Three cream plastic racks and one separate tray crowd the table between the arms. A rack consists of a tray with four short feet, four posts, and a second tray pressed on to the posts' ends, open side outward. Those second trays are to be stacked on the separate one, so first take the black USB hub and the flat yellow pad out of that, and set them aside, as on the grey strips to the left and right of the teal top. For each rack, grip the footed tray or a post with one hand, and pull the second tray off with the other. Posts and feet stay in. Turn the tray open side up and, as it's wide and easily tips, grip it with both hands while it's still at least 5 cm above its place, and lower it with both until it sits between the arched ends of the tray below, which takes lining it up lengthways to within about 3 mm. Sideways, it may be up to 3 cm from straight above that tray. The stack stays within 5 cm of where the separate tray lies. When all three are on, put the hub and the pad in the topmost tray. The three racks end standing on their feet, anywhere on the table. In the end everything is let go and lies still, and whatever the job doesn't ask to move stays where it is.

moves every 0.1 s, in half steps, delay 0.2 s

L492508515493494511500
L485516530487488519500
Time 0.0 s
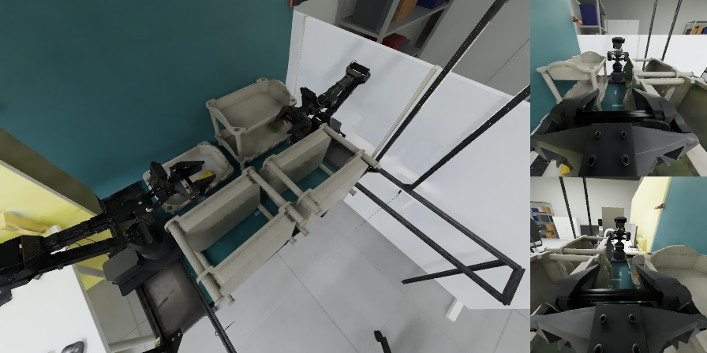C556 R514642404424495435435496576074 L449643353577501564564500423074

L480516540485484526500
L478516543484486528500
L476522544481486532500
L474526542480488534500
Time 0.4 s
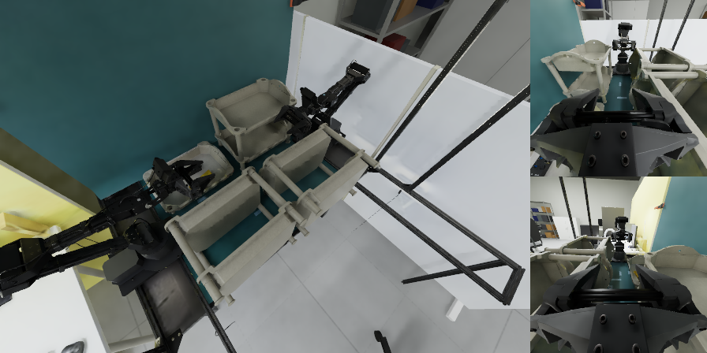C556 R514642404424495435435496576074 L445648358570518569570502428074

L470532543476490535500
L468532544475490533500
L466534543472490530500
L465538541473494532500
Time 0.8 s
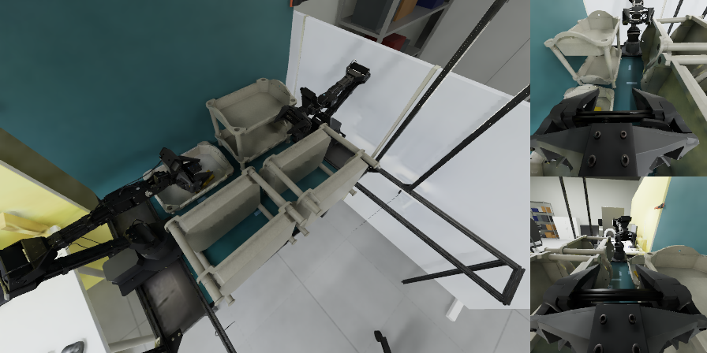C556 R514642404424495435435496576074 L440655364560540569573508432074

L460536545475496532500
L456536546475496532500
L452534545474498530500
L451534543475500527500
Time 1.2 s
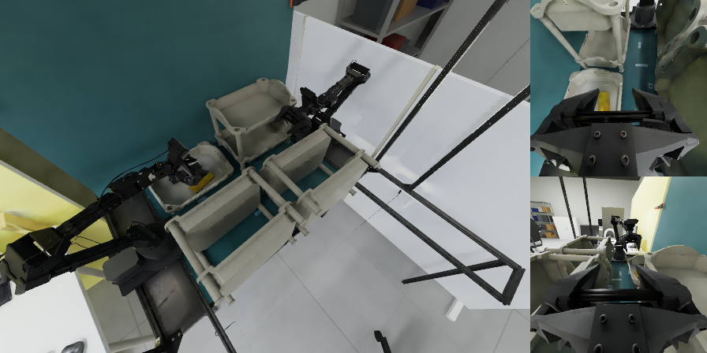C556 R514642404424495435435496576074 L433663371547563562574511433074

L449534544476500525500
L449532544476502523500
L449530542478502522500
L447528543478504522500
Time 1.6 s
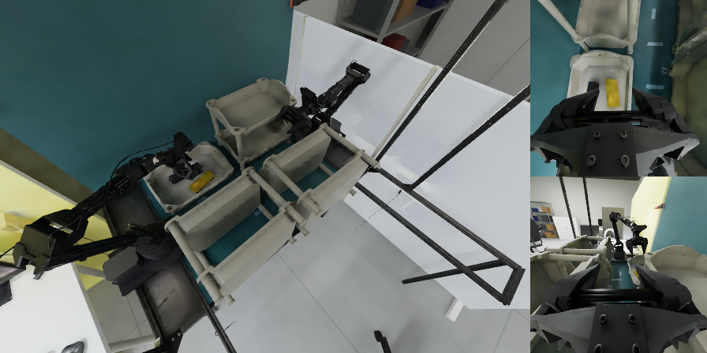C556 R514642404424495435435496576074 L424672378534580550572512431074

L446530541479504520500
L444530540479504520500
L444530540479504520500
L445530539479506520500
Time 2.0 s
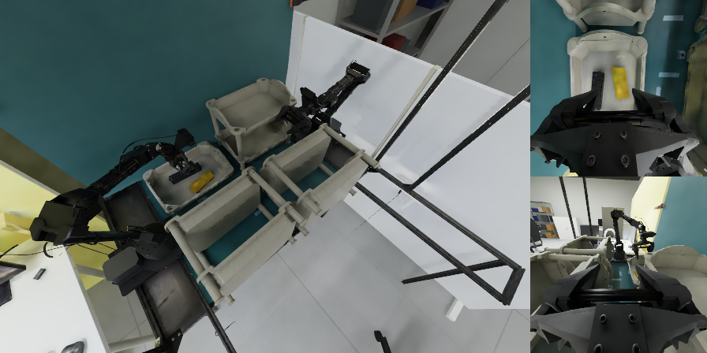C556 R514642404424495435435496576074 L414680384523590536569511428074

L445532537478508518500
L445532537478508518500
L445534537478506518500
L446536535478506518500
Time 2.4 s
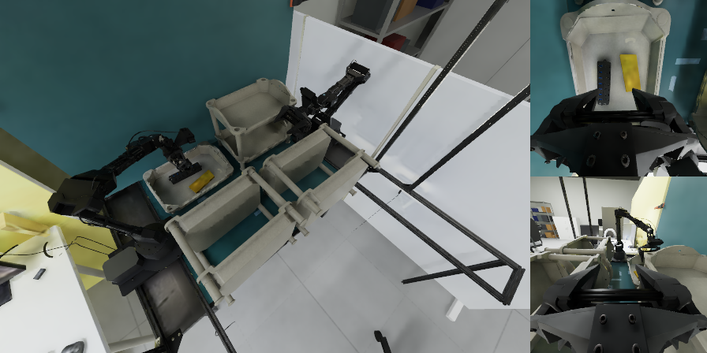C556 R514642404424495435435496576074 L405687390514597520565507424074

L468518523487506513500
L475518519489506510500
L480522517489506510500
L480524517487506511500
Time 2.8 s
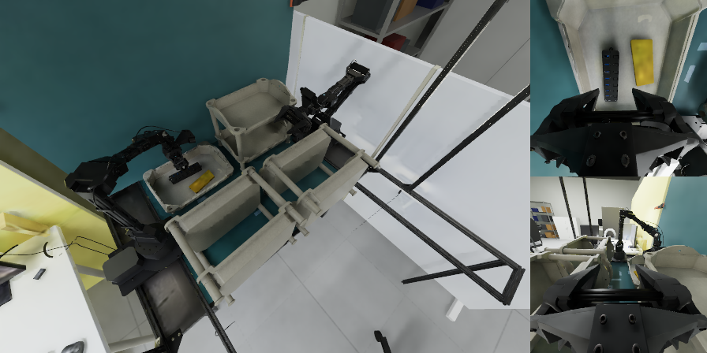C556 R514642404424495435435496576074 L397695394505600506563502422074

L485510513492504507500
L492506509
L498506507
L501508508
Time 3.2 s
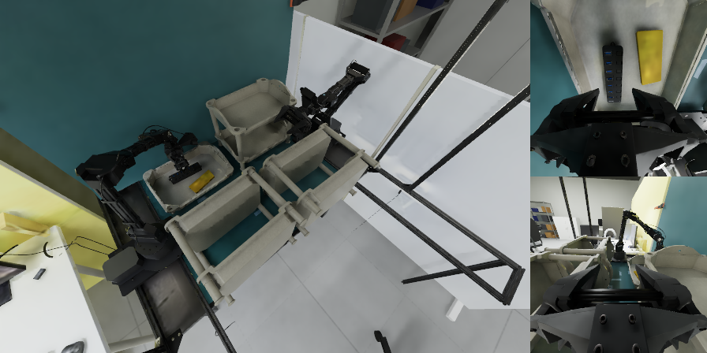C556 R514642404424495435435496576074 L394701395500600498561498420074

L499508504
L500508500
L499506498
L499508498
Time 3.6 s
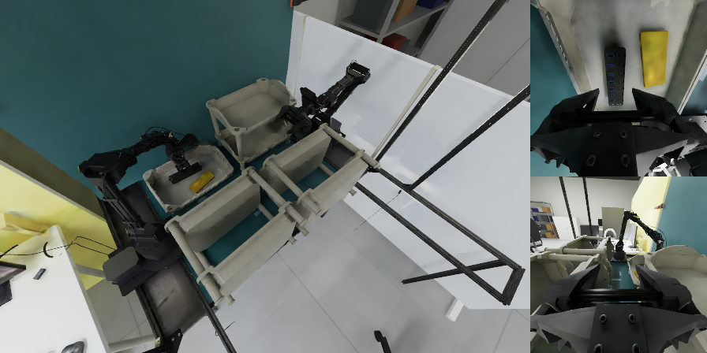C556 R514642404424495435435496576074 L394704397500600498561499420074

L499506498
hold
L499494496
L499490498
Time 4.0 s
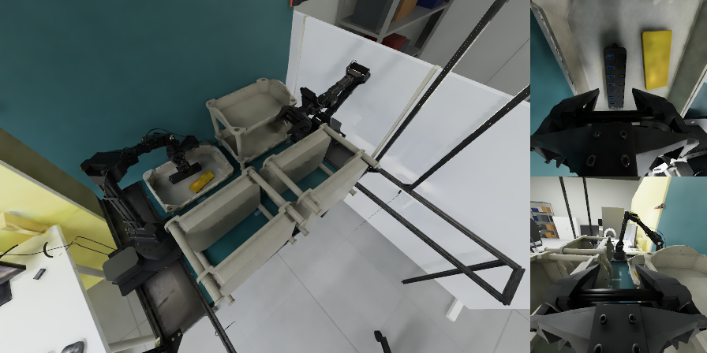C556 R514642404424495435435496576074 L394707397500600499561499420074

L499490498
L499490498
L499490498
L500490500
L500490500
L500490500
L500494500
hold
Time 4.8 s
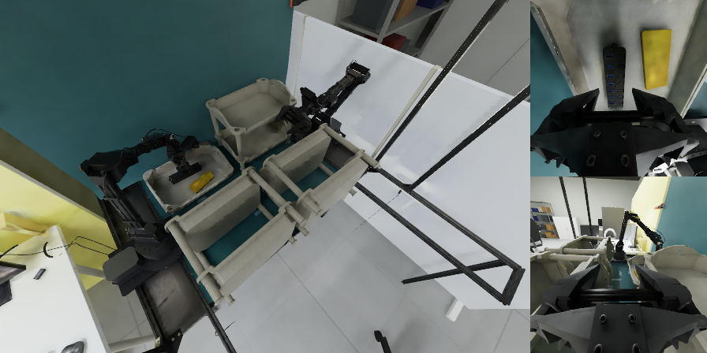C556 R514642404424495435435496576074 L394706396500600499560499420074

hold
hold
L501514502
L501528504
L501526504
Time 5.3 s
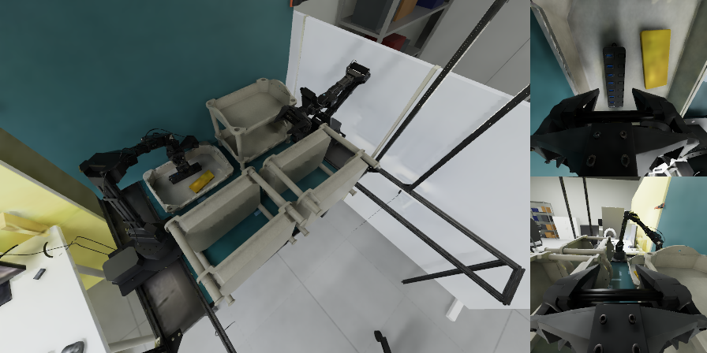C556 R514642404424495435435496576074 L394706396500600499560500420074

L501530502500502500500
L501532502
L502534499
L502528499
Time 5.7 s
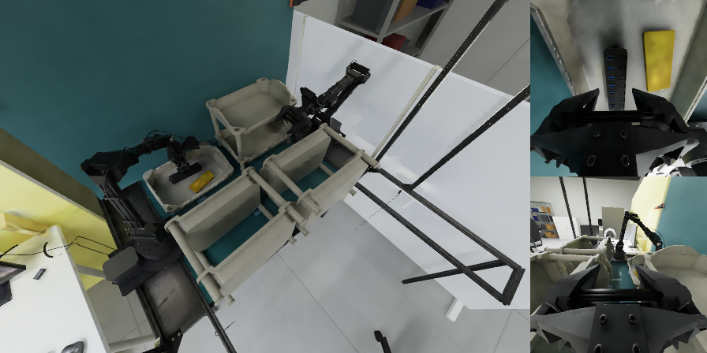C556 R514642404424495435435496576074 L394709397500600501560501420074

L502526499
L502526499
L502528499
L502528499
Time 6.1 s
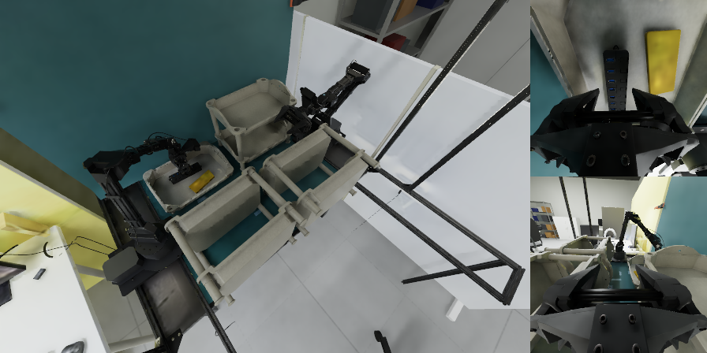C556 R514642404424495435435496576074 L394712398500600501560501420074

L502522499
L501518497496502501493
L501514497498502501493
L501512497498500501495
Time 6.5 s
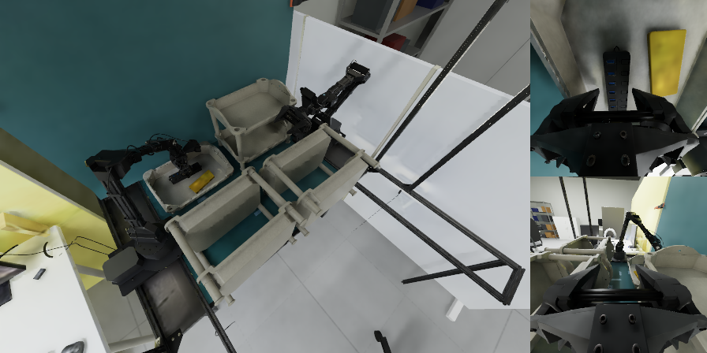C556 R514642404424495435435496576074 L394714398500600501559501420073

L503510497
L503510497
L501508497
L501506497498500501460
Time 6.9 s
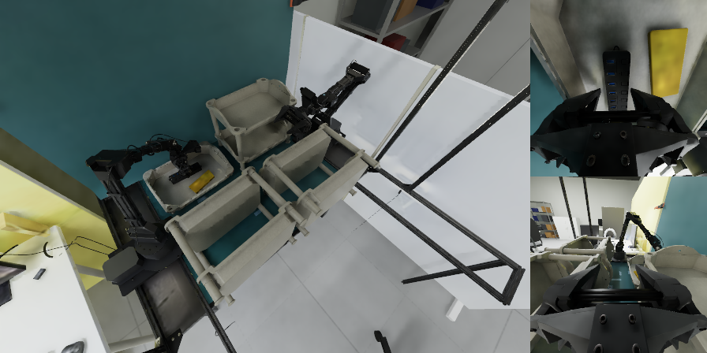C556 R514642404424495435435496576074 L394715398500600501559501419068

L502502499500500500460
L502500499500500500460
L502500499500500500460
L502500499500500500460
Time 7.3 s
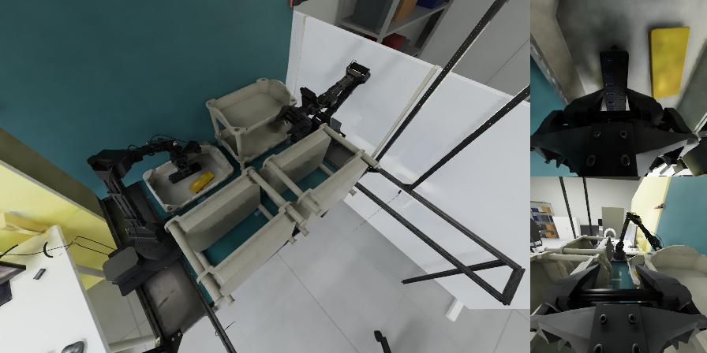C556 R514642404424495435435496576074 L393716398499600500559501419047

L502500499500500500460
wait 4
L497466497500494500490
L496430495500490500490
L482398491503476501490
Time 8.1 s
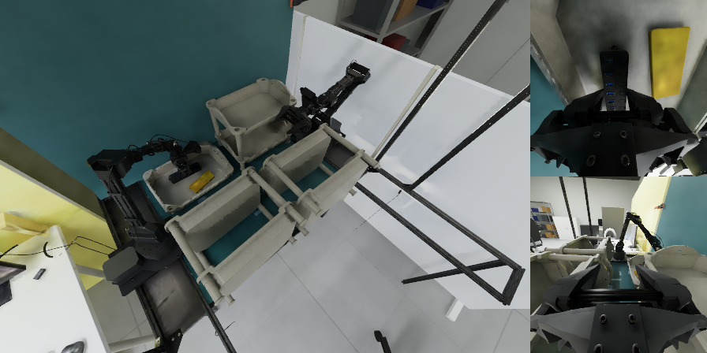C556 R514642404424495435435496576074 L394716397499600500559500420046

L468384494507462502490
L453380486509456501490
L441384479508454504490
L431392470508454504490
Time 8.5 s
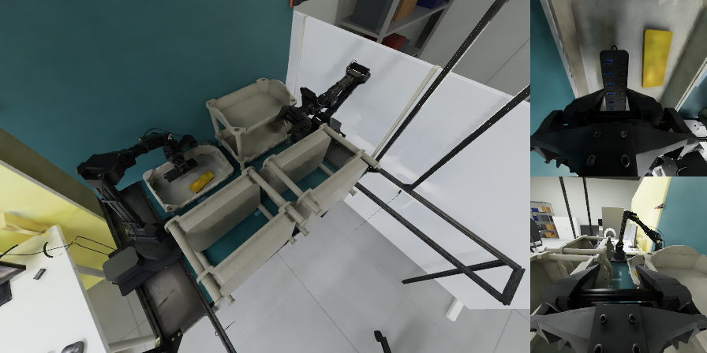C556 R514642404424495435435496576074 L392702393499600498572500430046

L429402462508454504490
L429424458509456501490
L432444453507460502490
L436466445504462501490
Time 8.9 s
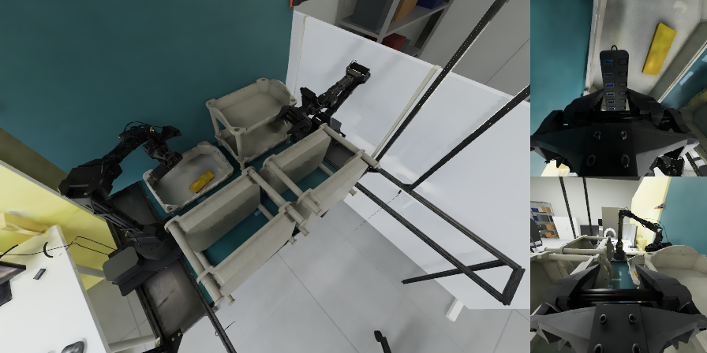C556 R514642404424495435435496576074 L382686387497600500588503453046

L435476442504462501490
L434486440504462501490
L434490440504462501490
L436498441504462501490
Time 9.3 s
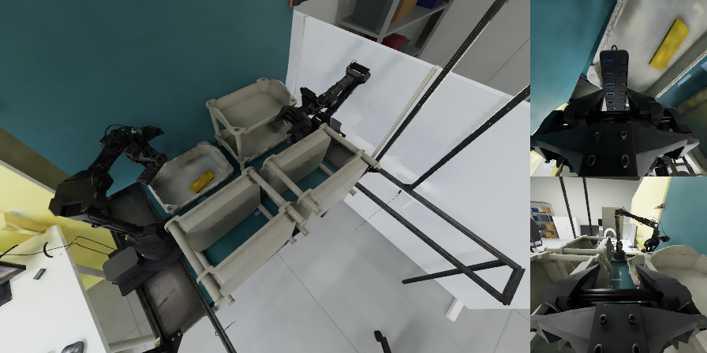C556 R514642404424495435435496576074 L371681377496600502597504474046

L436502441504462501490
L437510443504462501490
L437516443503460501490
L440526444502460499490
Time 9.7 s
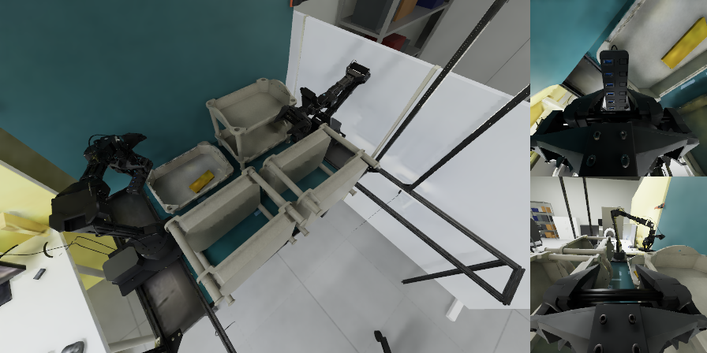C556 R514642404424495435435496576074 L361681366496600502600505497046

L443532447502460499490
L448544450502460499490
L455552454499462498490
L460560456499464496490
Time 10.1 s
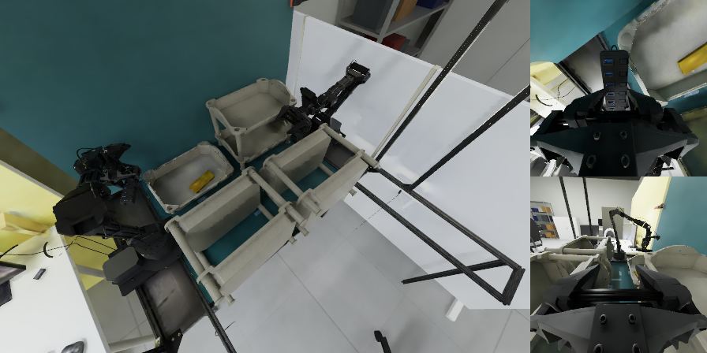C556 R514642404424495435435496576074 L352686357495600502598504521046

L464566459499464496490
L466570461499462496490
L469572464498462494490
L479548475499474496490
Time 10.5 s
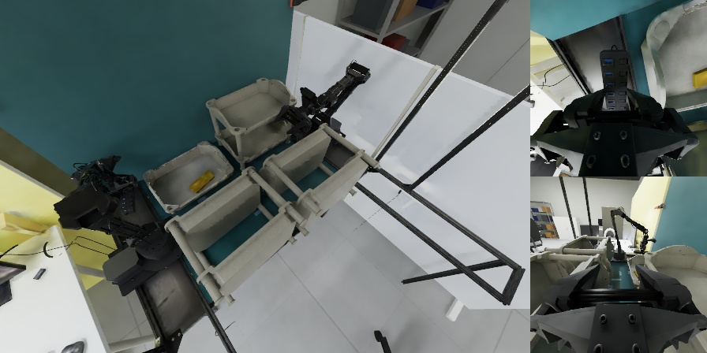C556 R514642404424495435435496576074 L346696349496600501591503542046

L484546482499478496490
L486548483499478496490
L486550483499476496490
L489532487499484498490
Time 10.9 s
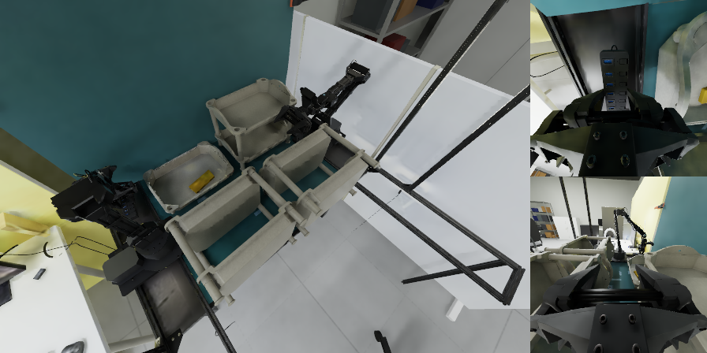C556 R514642404424495435435496576074 L344706345498600500583501556046

L493528492499492498490
L494528496
L494528496
L494524496
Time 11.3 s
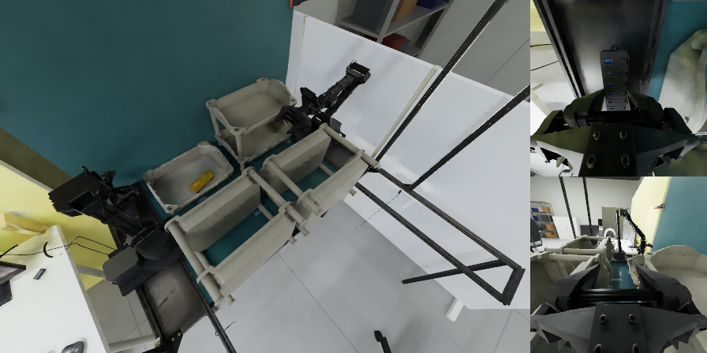C556 R514642404424495435435496576074 L343712344499600500578501562046

L496522495
L496522495
L496520495
L497520497
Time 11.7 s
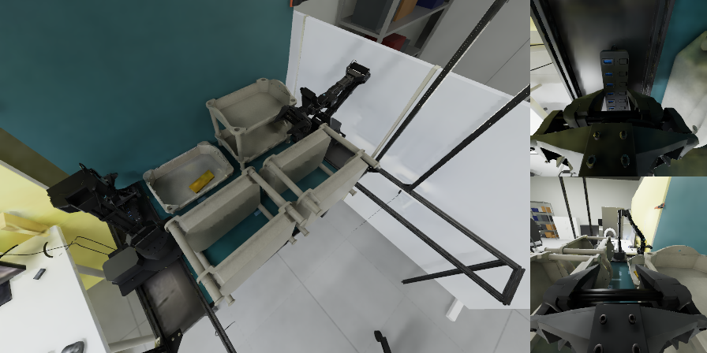C556 R514642404424495435435496576074 L343715344500600500578501563046

L496514495
L496508495
L496504495
L496504495
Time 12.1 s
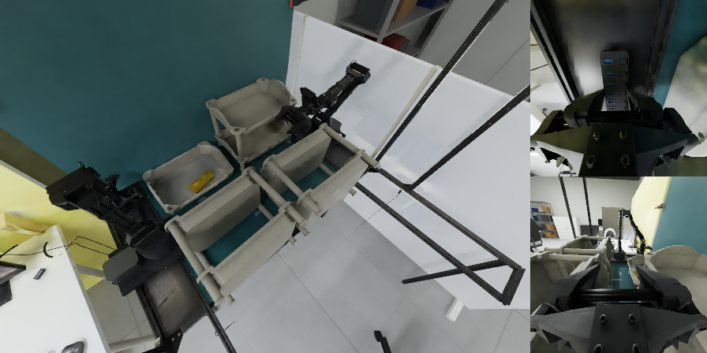C556 R514642404424495435435496576074 L343718344500600500578501563046

L496504495
L496504495
L497504497
L497504497
L497502497
L497502497
L497504497
L497504497
L497504497
L497502497
L497502497500498500528
L497502497500498500528
L499476496500498500525
L499448498500500500507
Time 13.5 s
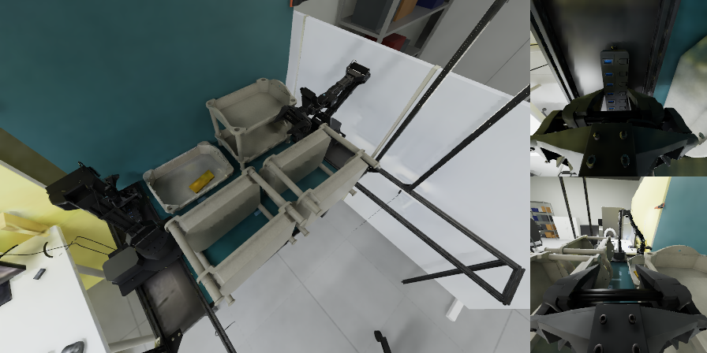C556 R514642404424495435435496576074 L342718344500600500577501563068

L504410507501512502500
L509388514501526502500
L525378525503538503500
L540378533503546503500
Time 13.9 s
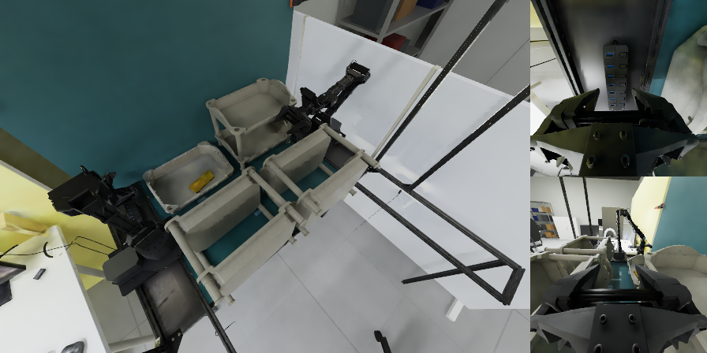C556 R514642404424495435435496576074 L344707343501600498580500560073

L555388541503548501500
L566396546503548501500
L569420549504544501500
L566440548505540503500
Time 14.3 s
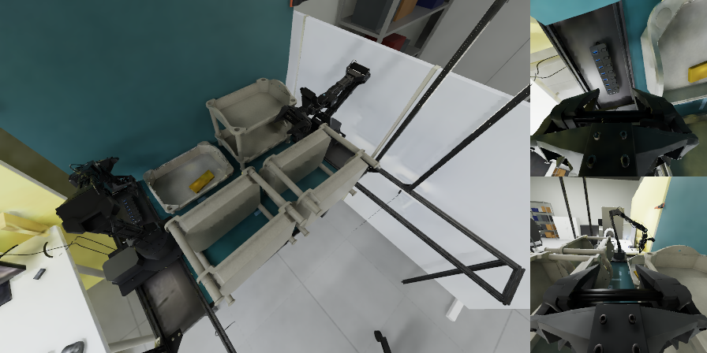C556 R514642404424495435435496576074 L351691347501600498592500540073

L566462548504536501500
L567474550504534501500
L569482551504530501500
L569486551504530501500
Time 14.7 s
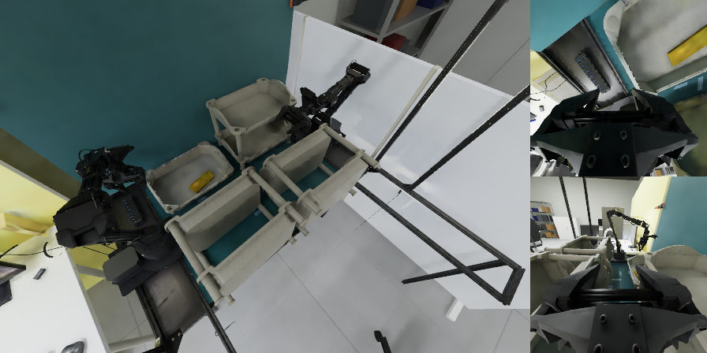C556 R514642404424495435435496576074 L363683354501600498598499518073

L571494548503530501500
L569498549504530501500
L569502551504528501500
L569504549504528501500
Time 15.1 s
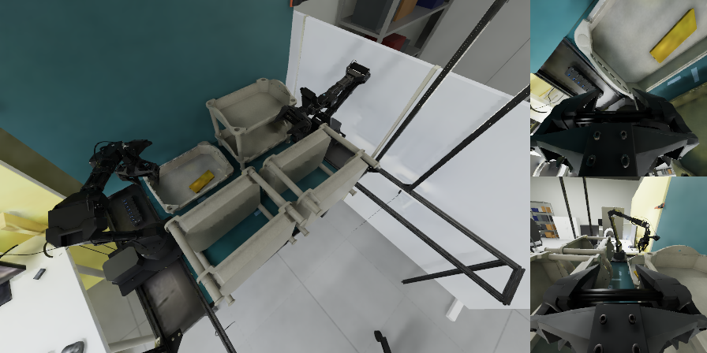C556 R514642404424495435435496576074 L375683361501600498600499500073

L571508548504528501500
L571510548504528499500
L571512548504528499500
L571512548504526501500
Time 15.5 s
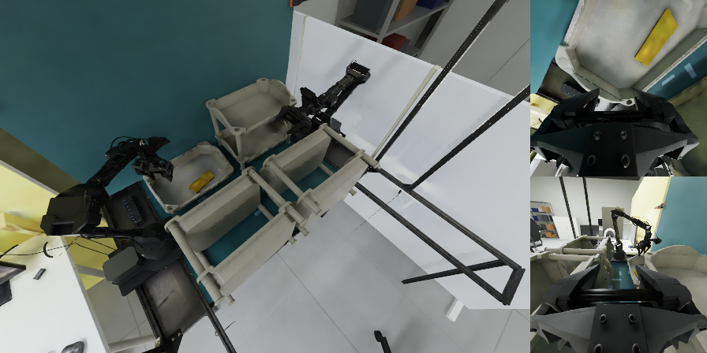C556 R514642404424495435435496576074 L388686368501600498598499482073

L573514548504526501500
L573516548504528501500
L571518544504528501500
L569518545504528501500
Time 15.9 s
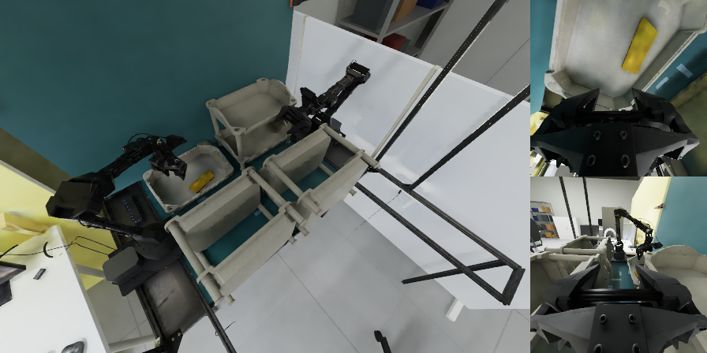C556 R514642404424495435435496576074 L398690374501600498595498469073

L569522543504530501500
L568526541504532501500
L548514531506522500500
L540516525506522500500
